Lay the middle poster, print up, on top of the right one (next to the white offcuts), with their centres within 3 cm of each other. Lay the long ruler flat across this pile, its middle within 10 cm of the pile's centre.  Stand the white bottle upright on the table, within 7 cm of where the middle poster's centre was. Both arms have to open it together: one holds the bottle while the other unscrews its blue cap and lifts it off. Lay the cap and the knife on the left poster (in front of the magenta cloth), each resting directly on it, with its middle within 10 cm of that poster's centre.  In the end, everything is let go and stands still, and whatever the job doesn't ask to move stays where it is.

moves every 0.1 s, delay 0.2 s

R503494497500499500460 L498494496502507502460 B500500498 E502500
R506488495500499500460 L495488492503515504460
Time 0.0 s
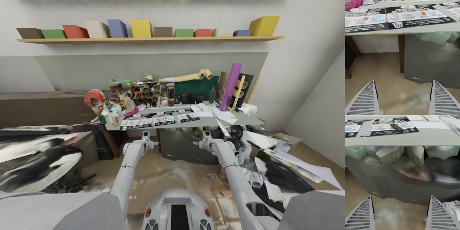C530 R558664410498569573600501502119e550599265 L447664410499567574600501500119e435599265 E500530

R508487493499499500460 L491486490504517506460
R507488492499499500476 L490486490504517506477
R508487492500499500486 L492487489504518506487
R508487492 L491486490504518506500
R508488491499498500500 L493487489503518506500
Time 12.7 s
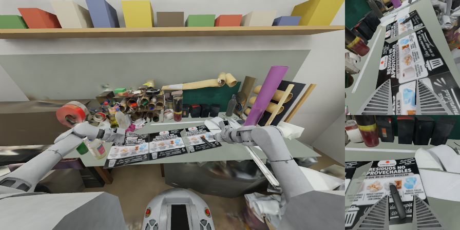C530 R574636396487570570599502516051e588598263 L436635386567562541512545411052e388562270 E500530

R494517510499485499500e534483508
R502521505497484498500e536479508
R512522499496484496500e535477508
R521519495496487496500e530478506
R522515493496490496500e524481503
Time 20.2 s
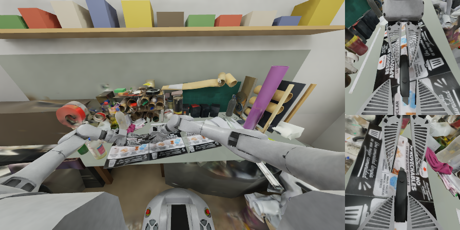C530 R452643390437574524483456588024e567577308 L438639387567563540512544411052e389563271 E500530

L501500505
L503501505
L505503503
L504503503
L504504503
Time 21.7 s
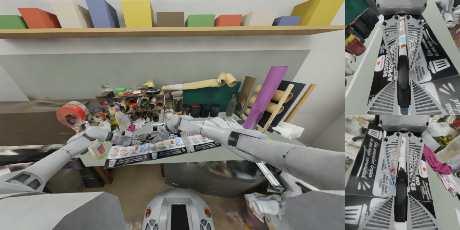C530 R452643390437574524483456588024e567577308 L444644390567562541512544411025e390563275 E500530

L499499501500499501476
hold
hold
hold
hold
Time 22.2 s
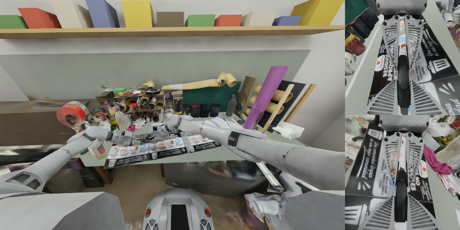C530 R452643390437574524483456588024e567577308 L444644389566563541513544411025e390562275 E500530

R500501499500500500526
R500501499500500500526
R500501499500500500523
L501502498
L501502498
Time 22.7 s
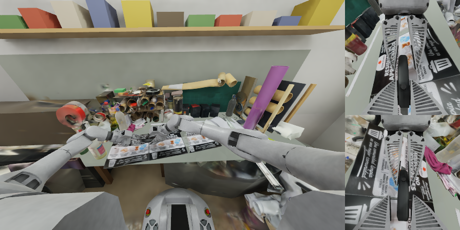C530 R452643390437574524483456588047e567577308 L443643390566563542513545412025e390562275 E500530

L501501498
L501501498
R504496499 L495502499498496498490
R507492498 L489502499495491497490
R510491498 L485501501495488497490
R507494500 L491501500497493499490
R507497500499501499495 L491503499496493498490
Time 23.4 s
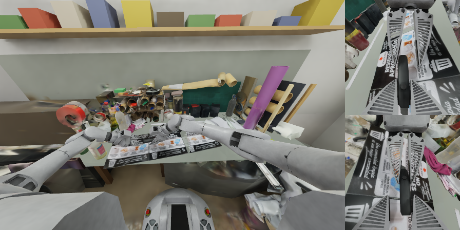C531 R453641389437574524482456588049e569577307 L440644390564563544521541411025e389562272 E500530

R509497498499501499495 L488500502495490497490
R510495498 L485501501495489497490
R507497500 L491501500497493498490
R508499499498501497500 L490502500497493498490
R511499496497501495500 L487499501496490498490
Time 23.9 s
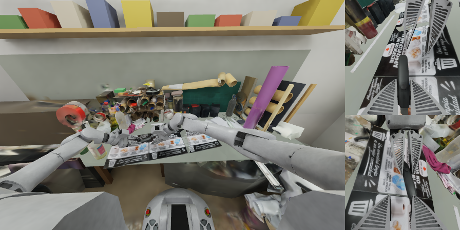C531 R456639387438574524482457588044e572577307 L435645390559564549536533413025e387561268 E500530

R511498497497501495500 L485501501494489498490
R507499499498501497500 L492502499496493498490
R508500499498501497500 L491500501497493498490
R511502495497501495500 L488500501496491497490
R513502495497501495500 L486500501495489497490
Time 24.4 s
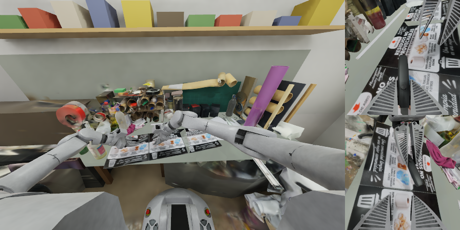C531 R460640385443579521481462590044e573575309 L429645391554566552549526417025e386560265 E500530

R509501498498501497500 L490501501497492498490
R510502497498501496500 L491501500497493499490
R512503495497501495500 L489500501496491498490
R513502496497501495500 L488500501495490497490
R510501497498501496500 L491501500496492498490
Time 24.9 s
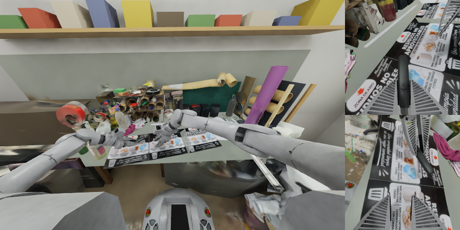C531 R466642382449584517479468592044e573573310 L423646391548568555562518424025e385560262 E500530

R510502497498501496500 L492501501496492498490
R512503496497501495500 L491501501496491497490
R513503496497502495500 L490500502496490497490
R510501498498502496500 L493500501497492498490
R509502497498501496500 L495501500496492498490
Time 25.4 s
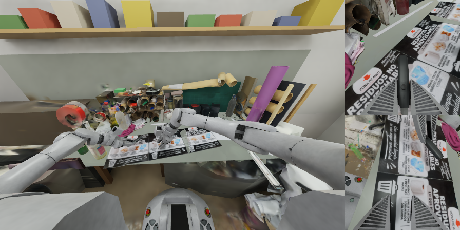C531 R472645378457589513478476595044e573571312 L417647392541571557575509435025e385560261 E500530

R511502496497501495500 L494501501496490497490
R513503496497501495500 L493500502496490497490
R510501498498501496500 L495500501497493498490
R511502498498501496500 L493500503498495498490
R512502497498501495500 L491501503498495498490
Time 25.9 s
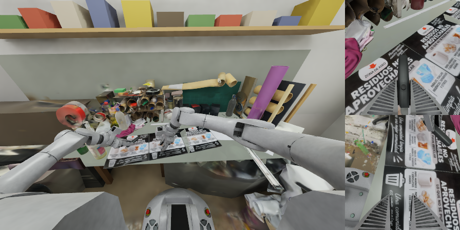C531 R476647375463592509478482596044e573569313 L414648391535574557584503445025e385561261 E500530

R513503497497502495500e500487508 L490503502498495499490
R510501499498502496500e501486509 L491503502499497499490
R509497504500501496500 L495505502
R509499502499501497500 L500506502
R508500499498501497500 L501506502
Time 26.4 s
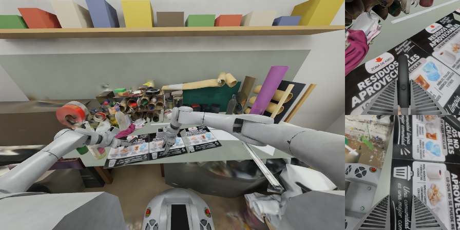C531 R481649372470595505478488597044e573566316 L409650391532575557587500451025e386562262 E500530

R508501499498501497500 L500506502
R506500499499501497500 L500505502
R506501499e501489506 L501504502
R505500499499501498500e501488506 L501503502
R505496506500501498495 L501502502
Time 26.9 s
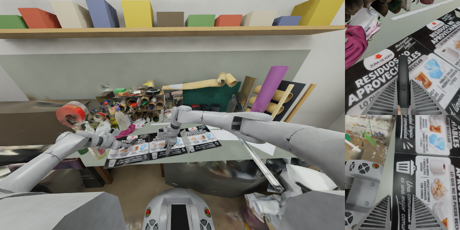C531 R485651370475597502478493597044e572564317 L409654391533575557587499451025e387563262 E500530

R505498503500501498495 L501501502
R505500499499501498500 L501501502
R505500499 L501501502
R505500499499501498500 L500501502
R505500499e499490505 L500500502
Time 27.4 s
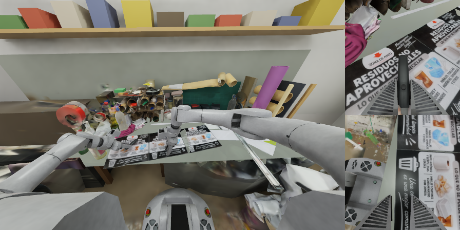C531 R487651370477597501478494597039e572561319 L409656391533575557587499451025e387564263 E500530

R504499500499501498500e499488506 L501500502
R505497505500501498500 L502500502
R504498503 L501501502
R505500500499500498500 L501501502
R504500500 L501500502
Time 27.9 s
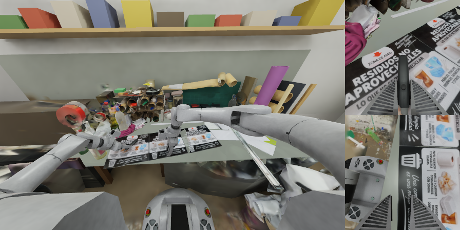C531 R489652368480598499479497598039e572558320 L409657391533575557587499451025e387564263 E500530

R501498502 L501499502
R500498501 L500498502
R500498501 L500498502501500500526
R500498501 L501498502501500500526
R500498501 L500499502500500500523
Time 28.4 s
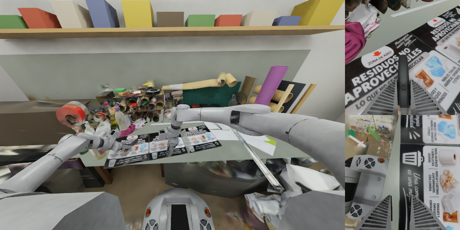C531 R490653368482598498479499598039e571558320 L409657391533575557587499451026e387564263 E500530

L499499501500500500505
hold
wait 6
L497481494
L493462488
L489463478501497500500
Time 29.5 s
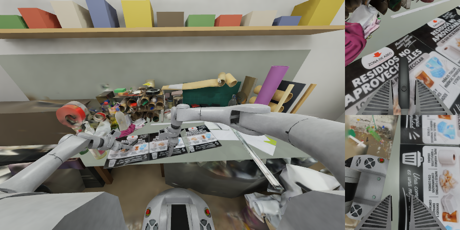C531 R490652368482598498479499598039e571557320 L409655392533575558587499451049e387564262 E500530

L485472470501494499500
L482484460501493498500
L480487456502492498500
L480491453502491498500
L479491453501490497500
